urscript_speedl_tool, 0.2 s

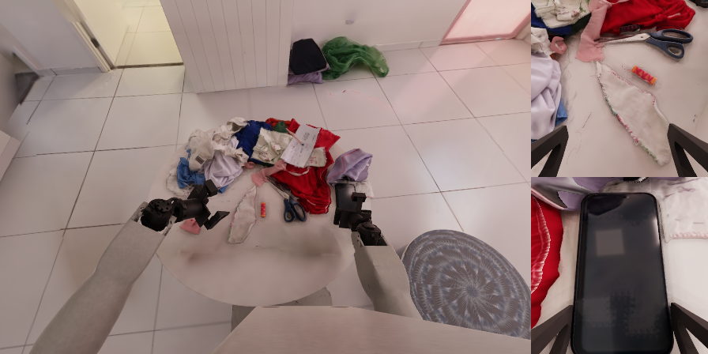R 313 830 283, 7 76 65, 99 0 -11, 83. L -170 678 262, 58 70 41, 58 0 -82, 89. Base. Head 0 62. Camera 845, -2 88 47, 100 2 0

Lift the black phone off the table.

speedl(in_tool([-0.006, 0.004, -0.001, 0.00, -0.03, 0.00]), a=5) # right
rq_move(134) # right
speedl(in_tool([0.000, 0.000, 0.000, 0.00, 0.00, 0.00]), a=5) # left
rq_move(2) # left
set_base([0.000, 0.000, 0.00])
set_head([0.00, 0.00])
